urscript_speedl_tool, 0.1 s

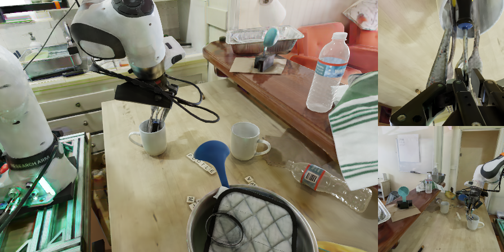R -111 333 626, -3 85 53, -97 -14 17, 18. Camera 496, -3 57 82, 100 5 0

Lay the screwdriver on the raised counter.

speedl(in_tool([0.000, 0.000, 0.000, 0.00, 0.00, 0.00]), a=5)
rq_move(206)
